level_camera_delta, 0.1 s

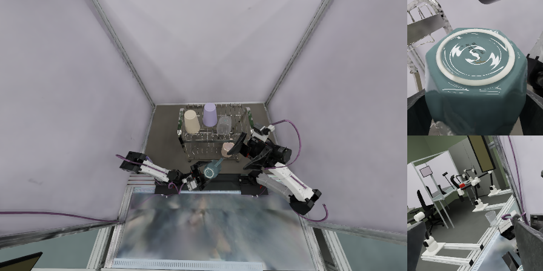R 120 480 165, -83 -47 -29, -49 40 77, 91. L 23 681 174, 89 -42 16, 34 40 -85, 79. Camera 960, -3 87 50, 100 3 0

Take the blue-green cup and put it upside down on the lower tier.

R497503505496500498501 L499547556479475508459
